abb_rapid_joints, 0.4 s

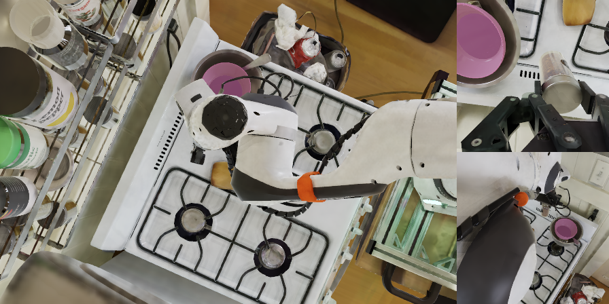R joints 7 10 8 -117 -1 136 5, 599 161 218, 15 5 -99, -17 99 3, 46. Camera 510 235 1360, 2 -5 -100, -92 -40 1
MoveAbsJ [7.3,9.8,7.8,-117.2,-1.0,136.0,5.1], vmax, fine, tool0;
g_MoveTo 45.9;

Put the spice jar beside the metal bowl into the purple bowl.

MoveAbsJ [1.8,6.3,6.2,-117.3,3.6,131.8,-5.0], vmax, fine, tool0;
g_MoveTo 6.5;
